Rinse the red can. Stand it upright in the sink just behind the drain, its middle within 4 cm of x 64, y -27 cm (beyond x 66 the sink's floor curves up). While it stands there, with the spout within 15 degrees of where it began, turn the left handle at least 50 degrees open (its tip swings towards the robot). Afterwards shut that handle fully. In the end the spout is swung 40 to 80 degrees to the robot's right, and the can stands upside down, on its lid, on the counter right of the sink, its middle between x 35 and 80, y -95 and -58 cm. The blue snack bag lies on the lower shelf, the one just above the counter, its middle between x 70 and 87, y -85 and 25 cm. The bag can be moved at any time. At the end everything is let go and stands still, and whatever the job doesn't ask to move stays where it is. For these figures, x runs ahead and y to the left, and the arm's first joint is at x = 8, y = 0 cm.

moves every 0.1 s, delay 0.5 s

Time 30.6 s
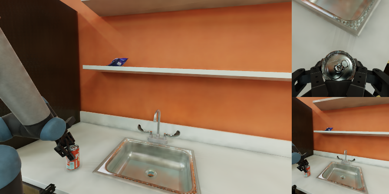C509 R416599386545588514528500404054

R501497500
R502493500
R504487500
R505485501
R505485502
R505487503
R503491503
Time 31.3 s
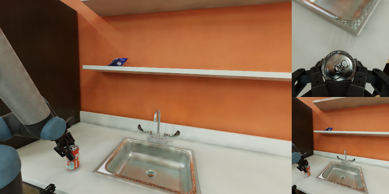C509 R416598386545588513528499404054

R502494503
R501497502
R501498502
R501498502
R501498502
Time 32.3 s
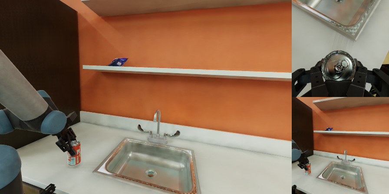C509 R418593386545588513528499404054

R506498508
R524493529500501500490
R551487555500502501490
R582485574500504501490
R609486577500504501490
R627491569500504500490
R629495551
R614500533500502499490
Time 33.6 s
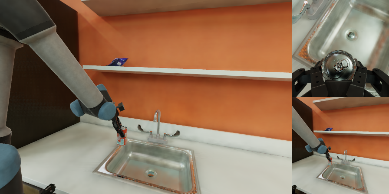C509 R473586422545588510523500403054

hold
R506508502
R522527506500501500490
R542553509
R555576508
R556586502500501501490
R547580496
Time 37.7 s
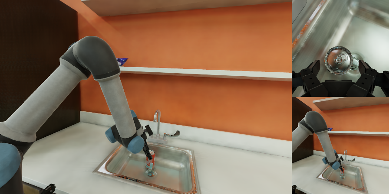C509 R509619426546588509520500402078

R490483500500500500460
R490484500501500499460
R490484501501500499468
R490484500500500499480
R490484501500500500493
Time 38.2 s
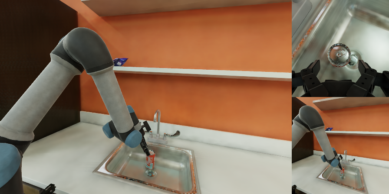C509 R506614425546589509520500402070

R490484500
R490484500
R490484500
R491485501
R492487501
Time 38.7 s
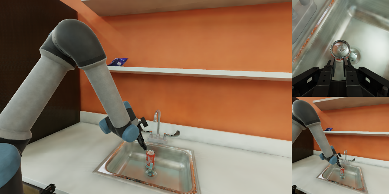C509 R501607425546588509520499402017

R495491500
R498495500
R499497500
R500498500
R500498500
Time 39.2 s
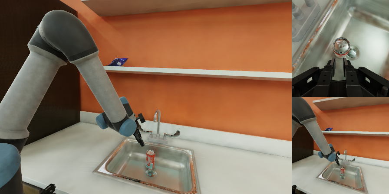C509 R497602425545589509520500402017

R500498501
R500498501
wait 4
R500498504500501499500
R498493516500504499500
R495487533499508498500
R490480549499511498500
R484473558499512496500
R477467562499513494500
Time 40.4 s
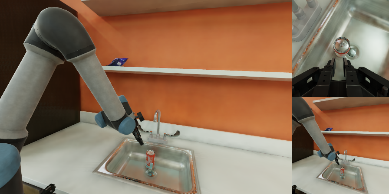C509 R496600425546588509520500402017

R471463561500512493500
R469464555501511493500
R472469543501508494500
R480481527500505495500
R490493512500502498500
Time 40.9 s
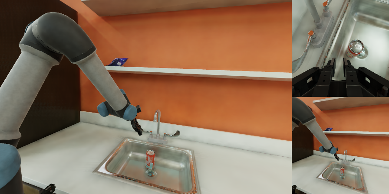C509 R491589446551586501504498400017

R497502502
R500504500
R500503500
R500502500
R500503500
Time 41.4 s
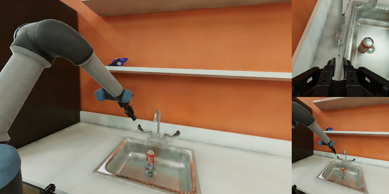C509 R480576463559581495492500400017

R500502500
hold
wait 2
R503504499
R505508499
R508512499
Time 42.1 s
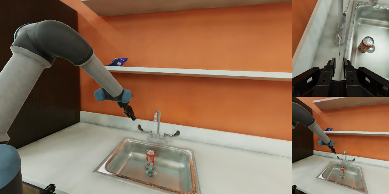C509 R480577463558581495492500400017

R509513499
R510514499
R509514498
R509514498
R509514498
R510514499
R509514499
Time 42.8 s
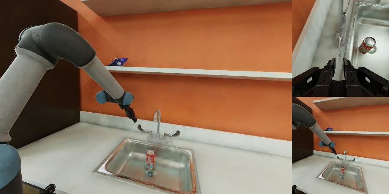C509 R483581463558581495492500400017

R509514498
R509514498
R510514498
R510514499
R509514497500498500500
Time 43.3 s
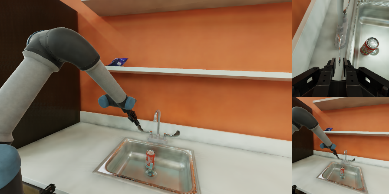C509 R488587463558581495492500400017

R508514496500497500500
R505509492500489500500
R503504488500482500500
R501500485500477500500
R502499485500477499500
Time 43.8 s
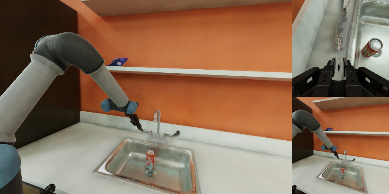C509 R492593462558581496492500400017

R503498486500478499500
R504498485500477500500
R505497486500478500500
R506498487500479500500
R504497492500486499500
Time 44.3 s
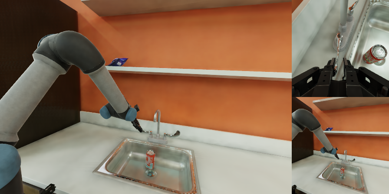C509 R494596458558581509515500401017

R504497492500487500500
R505497493500487500500
R506498491500485500500
R506498493501487499500
R505497493501488499500
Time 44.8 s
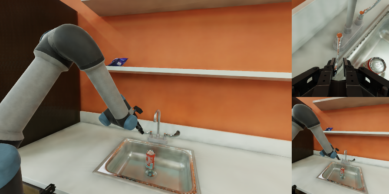C509 R496596452551581529549500413017

R505497494501489499500
R504497495500490500500
R503497497500493500500
R503497497500494500500
R503497497500494499500
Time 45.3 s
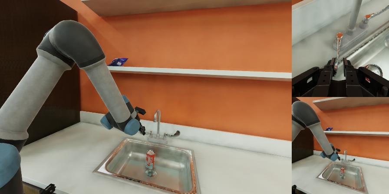C509 R498596449544581538565500424017

R504498496500493499500
R503498497500493500500
R503497497500494500500
R503497497500495500500
R503497497501496499500
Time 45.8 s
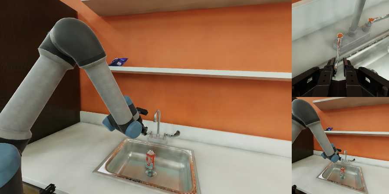C509 R499596447539581543574500433017

R502498498501496500500
R501498499
R501498499500497500500
R502498498500497499500
R503498498500496499500
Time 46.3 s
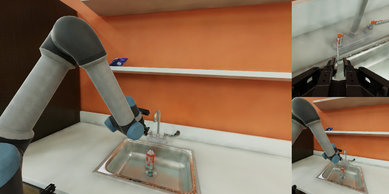C509 R501596446535581547580500440017

R503498498500496500500
R502498498500496500500
R502498498500496500500
R502498498500496499500
R503498499500496500500
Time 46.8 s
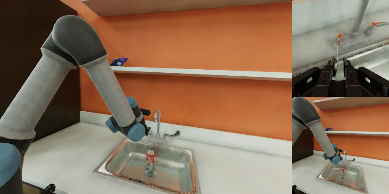C509 R502596445533581549583500444017

R502497499500497500500
R501497499
R501497499
R501498500
R501498500
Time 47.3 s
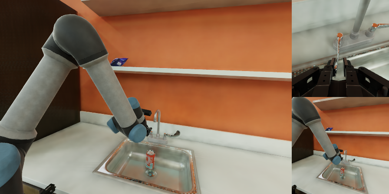C509 R502596445529581551586500450017

hold
hold
hold
hold
R496500502500506500500
R493500504500512500500
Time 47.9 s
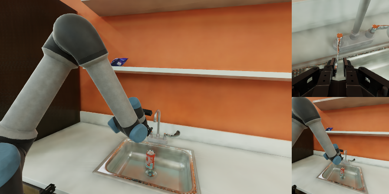C509 R503595445528581551587500451017

R490500507500518500500
R489501508500520500500
R489501510500521500500
R490502511500522500500
R491502512500522500500
R491503512500522500500
R492502512500521500500
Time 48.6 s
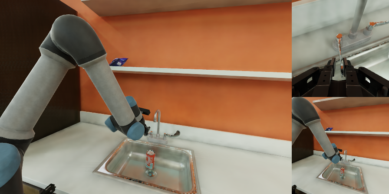C509 R500595446538581545576500435017

R492503512500521500500
R493503513500521500500
R494503514500521500500
R496502514500521500500
R496503514499521501500
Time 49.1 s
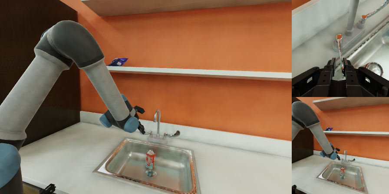C509 R496595451551581530550500413017

R497503514499522501500
R497503514500522500500
R499502514500520499500
R499503513500518500500
R500503511500515500500
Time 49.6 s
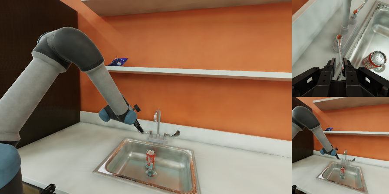C509 R494594457558581511519500402017

R500503509500513500500
R500503505500507500500
R499503502500503500500
R496500500500498500500
R494496499500495500500
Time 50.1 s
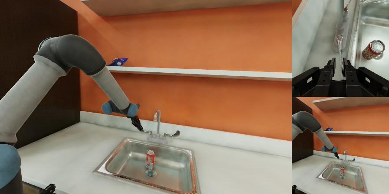C509 R494594462559581495491500400017

R491492498500494500500
R490490498500494500500
R490489499500496500500
R490489500500497500500
R490489501
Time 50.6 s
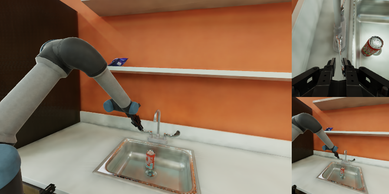C509 R494594463558581490483500401017

R490489500500498500500
R490488500500499500493
R490488500500499500493
R490488501500500500494
R491488501
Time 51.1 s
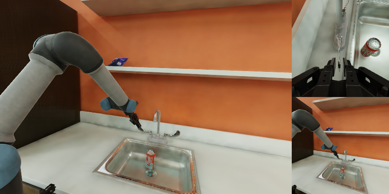C509 R489589463559581494490500400017

R490488501
R490487502
R491488502
R493489502
R496494501
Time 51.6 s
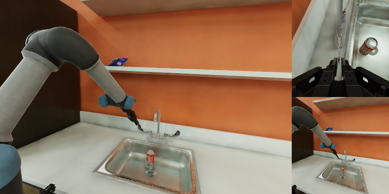C509 R485584463559581495491500400010

R498497501
hold
hold
R527489482500507497500
R576470444499520491500
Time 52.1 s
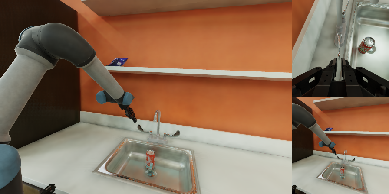C509 R482580463559581495491500400010

R594462425498525489500
R561474448498517493500
R517492483499505498500
hold
hold
hold
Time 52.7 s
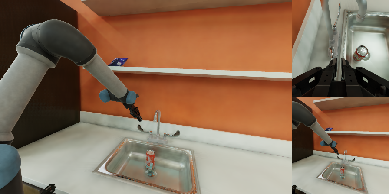C509 R503571448563575482473500404010

hold
R504501497500497500500
R507501494500493500500
R511501491500490500500
R512500490500488500500
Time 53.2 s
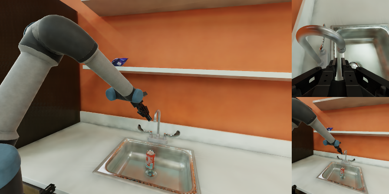C509 R507569444564574479469500405010

R514500491500488500500
R514500491500487500500
R515500493500488500500
R515500493500488500500
R516500495500488500500
R516500496500487500500
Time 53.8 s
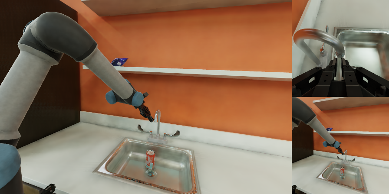C509 R512569440566574489483500401010

R516500497500487500500
R516499498500487500500
R516499499500488500500
R517500500500488500500
R517500501500487500500
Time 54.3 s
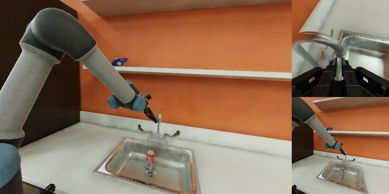C509 R518569438567574501502500400010

R517501502500487500500
R516501503500487500500
R516502504500488500500
R508497501500491500500
R499493498500495500500
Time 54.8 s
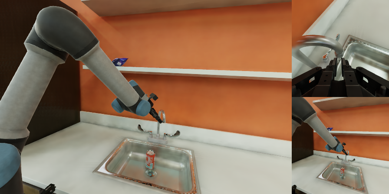C509 R526569438565574515522500402010

R492489495500497500540
R492489494500495500540
R493489493500493500540
R493489492500491501540
R493489492500491500540
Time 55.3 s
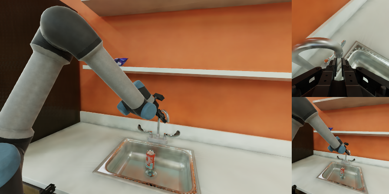C509 R530568438562574525537500407010

R492488491500491500539
R493490492500492500528
R494490493500493500517
R497495496500495500505
R498498498
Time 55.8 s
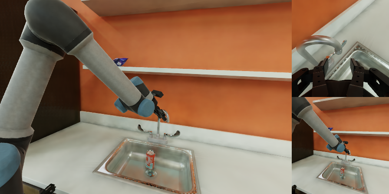C509 R526563435559574532547500412057

hold
hold
hold
R500506500
R500521498500498500500
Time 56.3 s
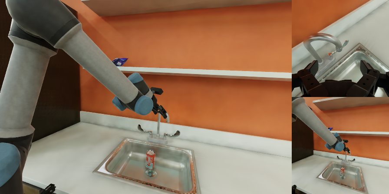C509 R524559433556574537555500417085

R498543496500496501500
R494562493499493501500
R488574489499491501500
R482579485499490500500
R476579481500490501500
R471573479500490500500
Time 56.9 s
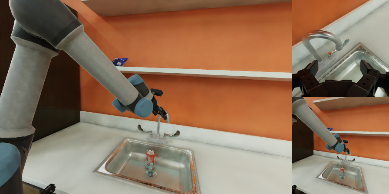C509 R524565432555574538557500418085

R469563478500491500500
R470550480500492500500
R475536485500494500500
R483522490500496500500
R492511495
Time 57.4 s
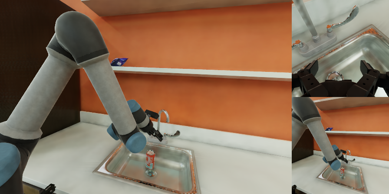C509 R515598426548575546569500427085

R498504498
R499502500
R499502500
hold
hold
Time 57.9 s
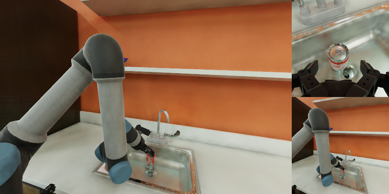C509 R506613419545574550575500433085

hold
hold
R502504503
R504507505
R505510508
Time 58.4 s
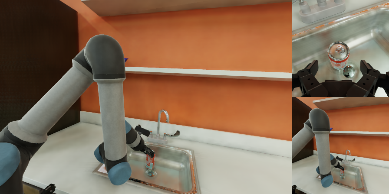C509 R505613419545574550575500433085

R506510508
R506511509
R507512509
R507512509
R507512509
R507511508
R507511508
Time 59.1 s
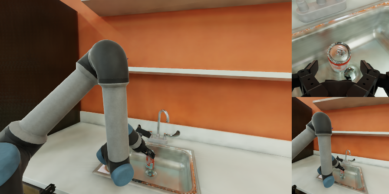C509 R508618422544574550575500434085

R505507505
R504506506
R504506506
R505507506
R505507505
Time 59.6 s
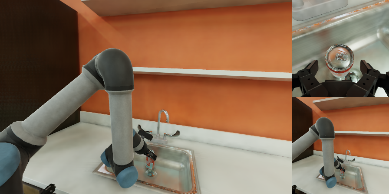C509 R510623426544574550575500434085

R504507504
R503506504
R502503502500500500460
R501501501500500500460
R500500500500500500460
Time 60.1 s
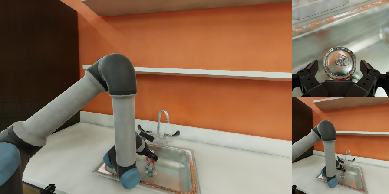C509 R512626428545574550575500434085

R500500500500500500460
R500500501500500500460
R500500501500500500460
R500500500500500500460
R500500500500500500460
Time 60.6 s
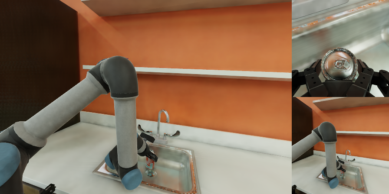C509 R513627429545574550575500434055

hold
hold
hold
hold
R500496499
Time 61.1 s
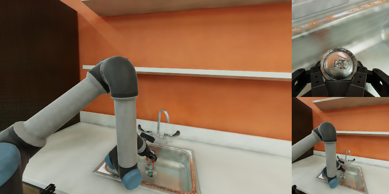C509 R513627429545574550575500434054

R501491498
R501486497
R501484496
R501484497
R501485497
R501490499
R501494499
R501497500
R501497500
hold
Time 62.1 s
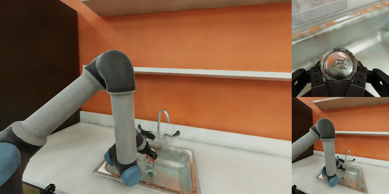C509 R513622428544575550575500433054

hold
hold
hold
R501500500
R505499499498499500490
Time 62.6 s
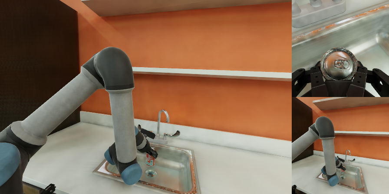C509 R513621427545574550575500434054

R511498498495499501490
R518495496492498501490
R522492495490497501490
R525489492488496501490
R526485490486495501490
R527481488485495501490
R526477486485494502490
R524474484484493503490
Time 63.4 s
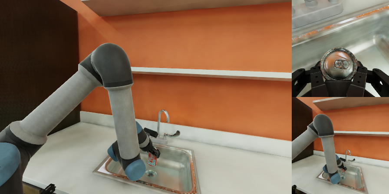C509 R517620426543578546576496435054

R521470481484492504490
R518467480485492504490
R514465478486493504490
R511465479487493504490
R507466479488493504490
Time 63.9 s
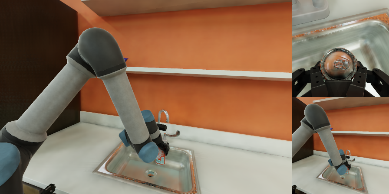C509 R529612421537588530582485444054

R505469481489493504490
R502473483491494504490
R502479488493495503490
R501487492496497501490
R502494497
